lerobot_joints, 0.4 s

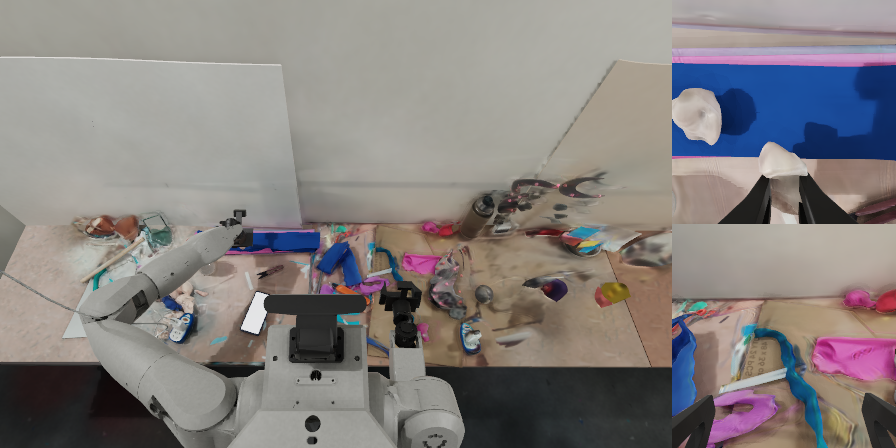R joints 30 -3 -3 126 -5 -26 -1, 452 -246 151, 94 -1 -35, -1 -100 -1, 89. L joints 64 56 -88 -89 118 37 -44, 643 324 102, 33 3 -94, 3 -100 -2, 15. Camera -93 -32 1436, 52 0 -85, 2 -100 1
{"right_j1.pos": 30.4, "right_j2.pos": -2.8, "right_j3.pos": -3.4, "right_j4.pos": 125.8, "right_j5.pos": -4.9, "right_j6.pos": -26.3, "right_j7.pos": -0.7, "right_grip.pos": 99, "left_j1.pos": 63.9, "left_j2.pos": 55.7, "left_j3.pos": -88.3, "left_j4.pos": -88.5, "left_j5.pos": 118.2, "left_j6.pos": 37.3, "left_j7.pos": -44.0, "left_grip.pos": 17}

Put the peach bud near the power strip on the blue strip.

{"right_j1.pos": 30.4, "right_j2.pos": -2.8, "right_j3.pos": -3.4, "right_j4.pos": 125.8, "right_j5.pos": -4.9, "right_j6.pos": -26.3, "right_j7.pos": -0.7, "right_grip.pos": 99, "left_j1.pos": 64.2, "left_j2.pos": 52.9, "left_j3.pos": -88.2, "left_j4.pos": -83.8, "left_j5.pos": 117.6, "left_j6.pos": 35.6, "left_j7.pos": -43.4, "left_grip.pos": 13}
